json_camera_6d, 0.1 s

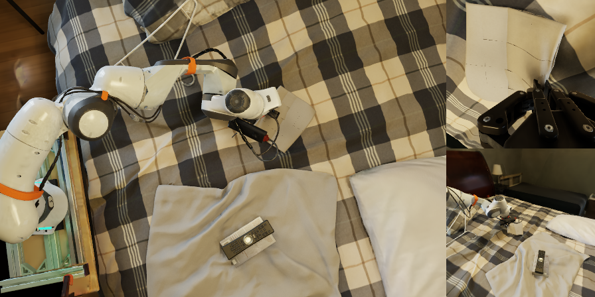R 158 -138 1445, 34 -1 94, -84 -45 30, 9. Camera 1487, 0 -15 -99
{"arm": {"position": [0.158, -0.138, 1.445], "rotation": [-0.417, 0.894, 0.160, -0.841, -0.447, 0.304], "gripper": 0.009}}

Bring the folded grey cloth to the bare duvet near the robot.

{"arm": {"position": [0.138, -0.141, 1.414], "rotation": [-0.408, 0.898, 0.163, -0.849, -0.439, 0.294], "gripper": 0.000}}
